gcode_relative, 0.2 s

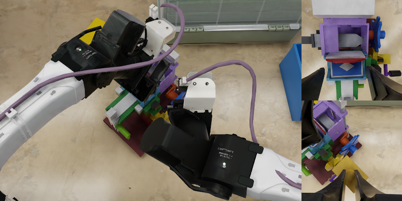R 227 -65 204, 85 0 -53, 0 -100 0, 16. L 328 33 179, 40 -42 -81, -68 -73 4, 76. Camera 1 1 849, 38 1 -93, 0 -100 -1

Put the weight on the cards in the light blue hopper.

T1 G91 G1 X0.0 Y0.0 Z0.0 A0.0 B0.0 C0.0 S0.0
T2 G91 G1 X-0.3 Y16.3 Z4.8 A-7.9 B9.9 C8.6 S76.2
